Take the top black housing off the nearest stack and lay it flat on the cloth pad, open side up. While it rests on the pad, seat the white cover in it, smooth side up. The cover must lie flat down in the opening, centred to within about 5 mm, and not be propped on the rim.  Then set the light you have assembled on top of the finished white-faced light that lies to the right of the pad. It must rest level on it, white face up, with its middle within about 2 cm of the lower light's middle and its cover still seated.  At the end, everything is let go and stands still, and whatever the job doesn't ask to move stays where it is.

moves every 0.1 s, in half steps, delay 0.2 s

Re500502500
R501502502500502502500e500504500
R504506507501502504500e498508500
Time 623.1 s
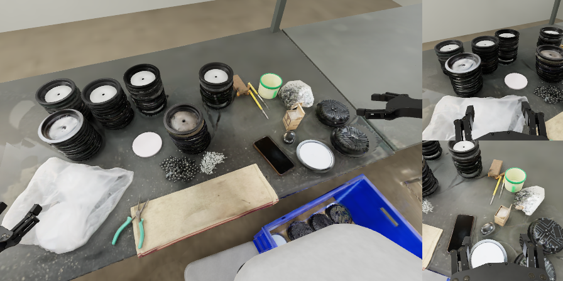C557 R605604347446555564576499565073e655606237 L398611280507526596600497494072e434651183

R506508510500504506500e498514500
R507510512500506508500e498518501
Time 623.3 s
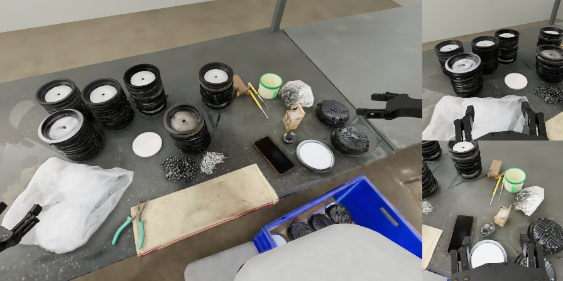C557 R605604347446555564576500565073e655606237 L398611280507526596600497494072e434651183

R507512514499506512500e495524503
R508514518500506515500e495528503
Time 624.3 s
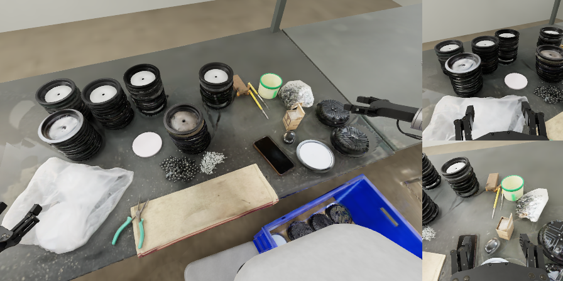C557 R604614359441541570580522555073e651622241 L398611280507526596600497494072e434651183

R446528540496500524500e476544539
R434524541496498524500e472544544
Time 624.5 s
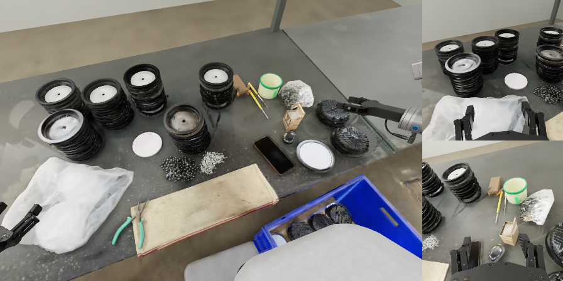C557 R601618362439537570579528554073e649627244 L398611280507526596600497494072e434651183

R423524542495496521500e471540550
R409518541495494519500e467536556
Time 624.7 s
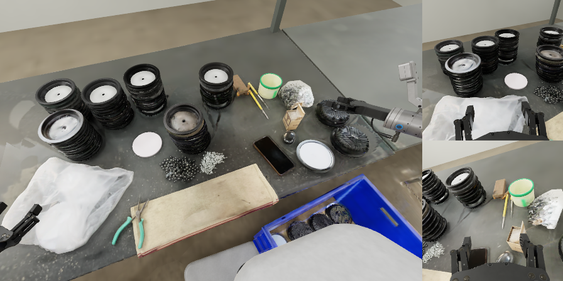C557 R595621367436533570577536553073e647631248 L398611280507526596600497494072e434651183

R397514538496492517500e464532559
R384508532494490515500e461528564
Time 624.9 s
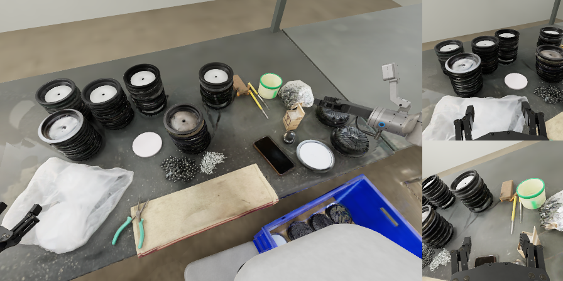C557 R587624371433530568573542553073e644635253 L398611280507526596600497494072e434651183

R377502528495488513500e460520568
R368496522495486511500e459514570
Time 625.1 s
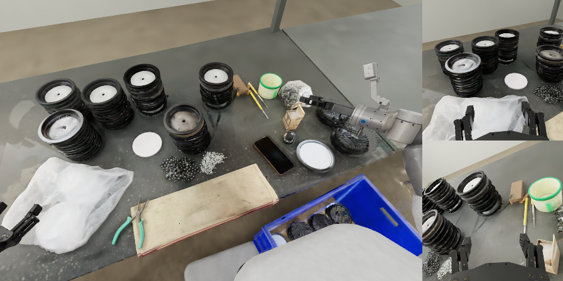C557 R576625375430527566569548554073e640638259 L398611280507526596600497494072e434651183

R364494515494486507500e457506572
R360488507495486503500e456498573
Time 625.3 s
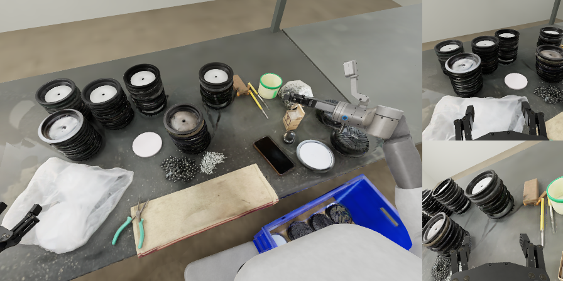C557 R563626377426526562565552556073e636640266 L398611280507526596600497494072e434651183

R359484501498484500500e456490575
R361484493500482494500e456482573
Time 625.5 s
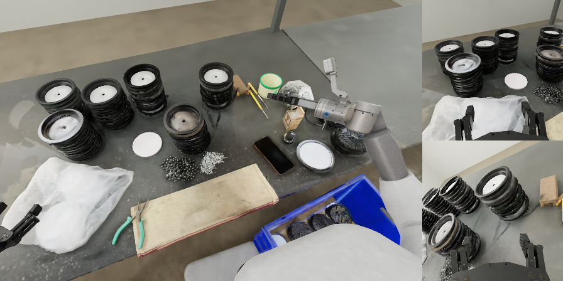C557 R549626379423526558561555557073e631640273 L398611280507526596600497494072e434651183

R367486487501484490500e457474572
R374484482503486488500e458468568
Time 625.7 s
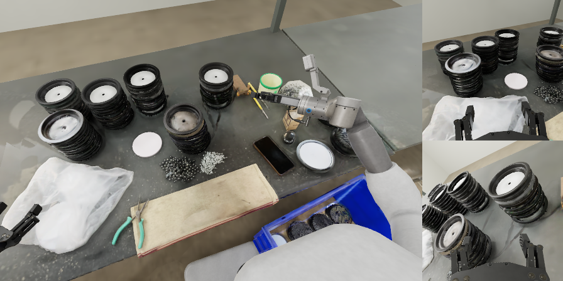C557 R535625378420528553558555560073e627639281 L398611280507526596600497494072e434651183

R382488478503486486500e459462564
R392492477504486483500e459456562
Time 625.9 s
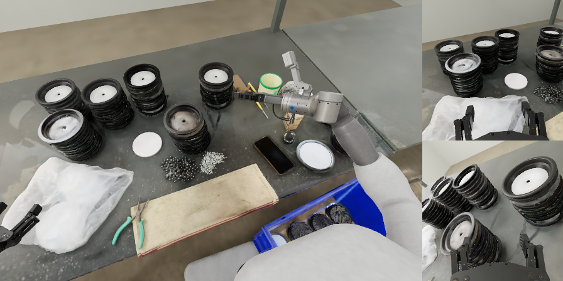C557 R525624378419530550558553562073e624637286 L398611280507526596600497494072e434651183

R407494476505490479500e461452556
R419496479508492477500e464448551
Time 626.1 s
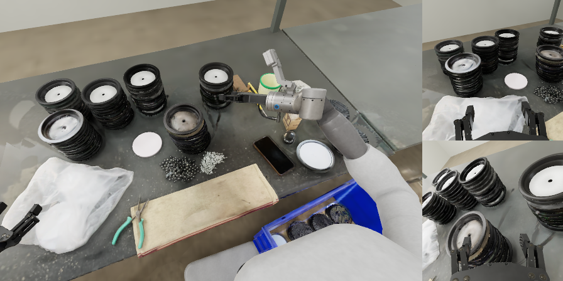C557 R510624375418535545557549566073e619632294 L398611280507526596600497494072e434651183

R429498480510492478500e468444545
R444502486510496478500e469444540
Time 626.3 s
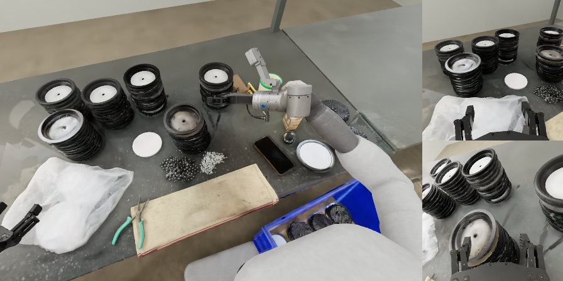C557 R501624372420541543559543569073e615627300 L398611280507526596600497494072e434651183

R457502491512498476500e473444534
R466502495512498476500e474442530
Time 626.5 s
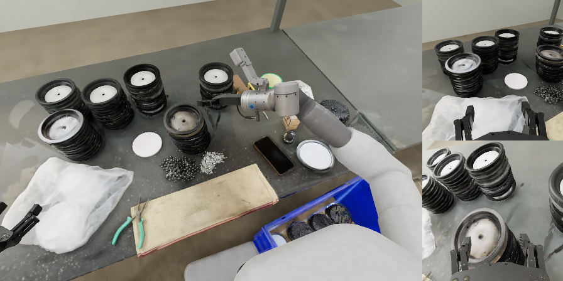C557 R495624370422546543560536571073e612622304 L398611280507526596600497494072e434651183

R475502500512500476500e477444525
R484502504514502479500e480448520
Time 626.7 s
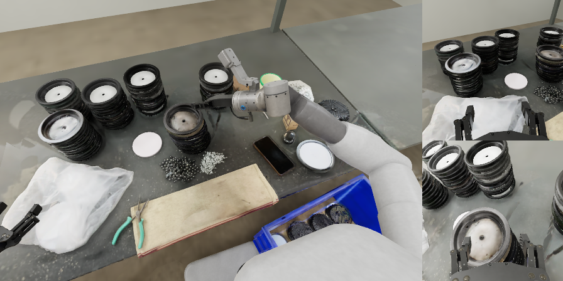C557 R491625369426551544563527573073e609616307 L398611280507526596600497494072e434651183

R490502506513502481500e483452516
R498502510511504482500e484456513
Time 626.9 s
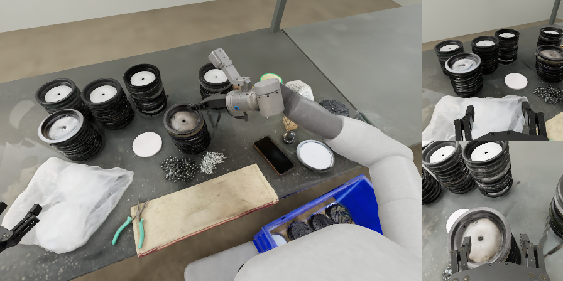C557 R489626370431555547565519574073e607611310 L398611280507526596600497494072e434651183

R499500510510504484500e487462509
R501498511507504487500e490468508
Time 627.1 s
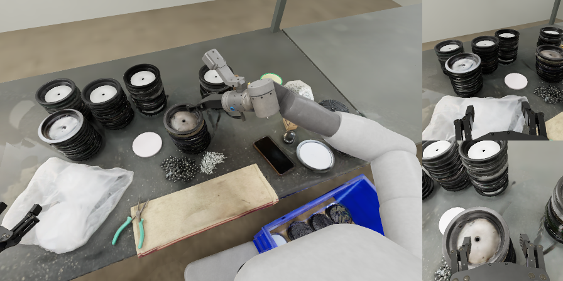C557 R488626370435557550567511574073e605606311 L398611280507526596600497494072e434651183

R504498509507502489500e493474504
R504498509506502493500e495480503
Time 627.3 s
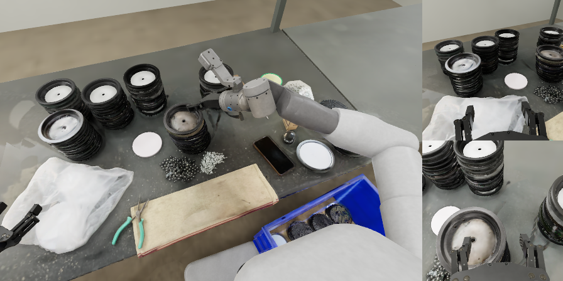C557 R488626371439559553568505573073e604603312 L398611280507526596600497494072e434651183

R503498505e496488501
Re498496501
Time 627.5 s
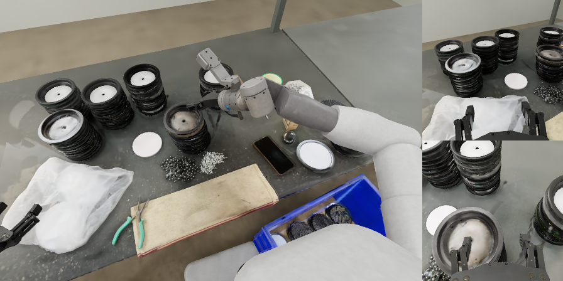C557 R488626372441560554569502572073e603600312 L398611280507526596600497494072e434651183

hold
hold
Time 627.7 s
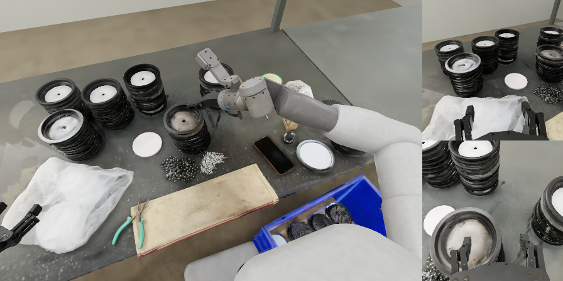C557 R489626372442560555569501572073e603599313 L398611280507526596600497494072e434651183

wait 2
R496514507500500498464
R493528513500500498464
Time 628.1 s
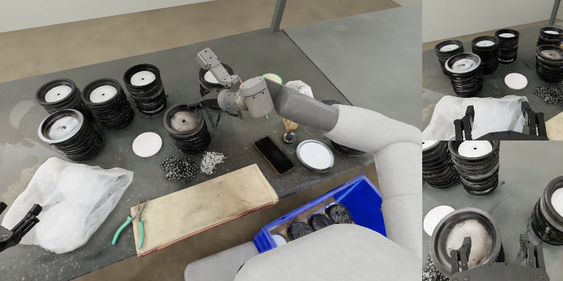C557 R489626372442560555569501572073e603599313 L398611280507526596600497494072e434651183

R489546518500500500476
R488556522498500500494
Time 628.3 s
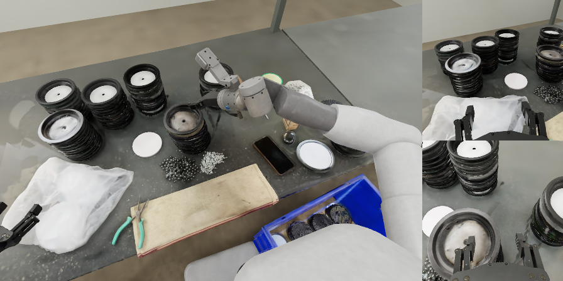C557 R488627374442560556569500572052e602600313 L398611280507526596600497494072e434651183

R492556515498500500491
R494548507500500500491
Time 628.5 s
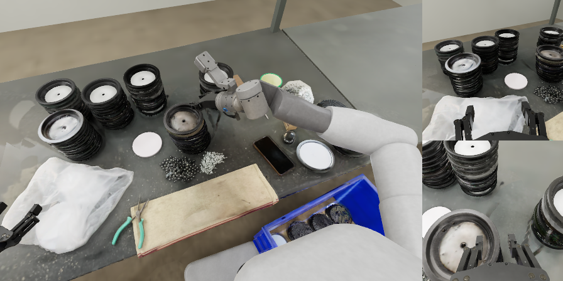C557 R487630375442559556569500572038e602601313 L398611280507526596600497494072e434651183

R498536501498500500490
R498528500498500500494
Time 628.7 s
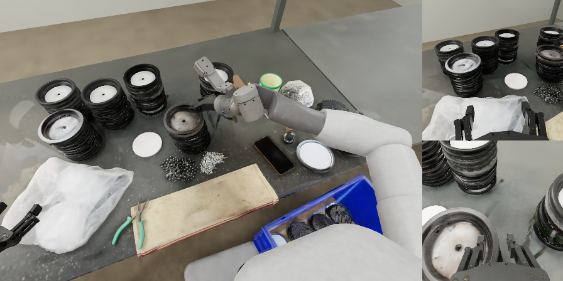C557 R486637377442560556569500572032e600603313 L398611280507526596600497494072e434651183

R500512500500500500473
R500508498500500500475
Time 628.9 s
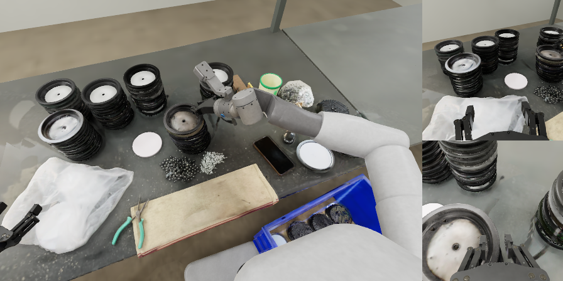C557 R486640377442560556570500572027e600604313 L398611280507526596600497494072e434651183

R499502498500500500488
R500502498500498500493
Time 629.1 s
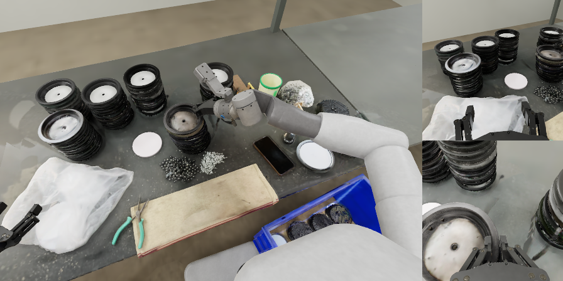C557 R486641378442560556570500572011e600605313 L398611280507526596600497494072e434651183

R500502498500498500493
R500502500500500498493
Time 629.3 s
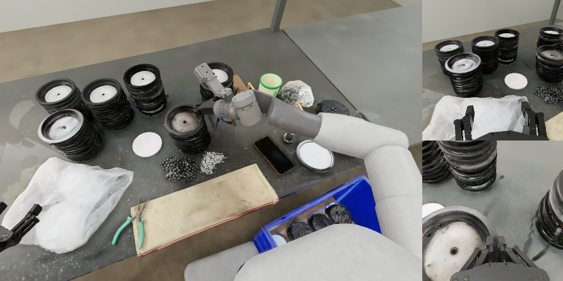C557 R486641377442560556570500572009e600605313 L398611280507526596600497494072e434651183

R500502500
hold
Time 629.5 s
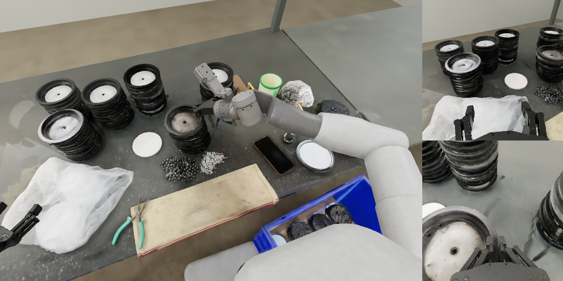C557 R486641377442560556569500572009e600605313 L398611280507526596600497494072e434651183

R500486500
R500470500
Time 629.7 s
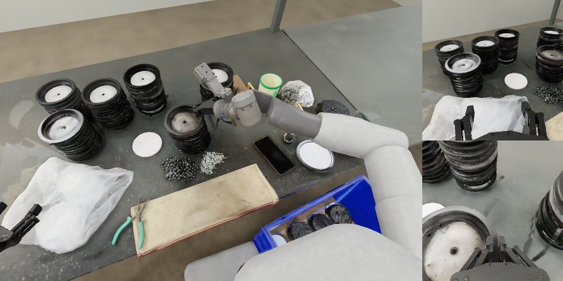C557 R486641377442560556569500572009e600605313 L398611280507526596600497494072e434651183

R500452502
R497442503
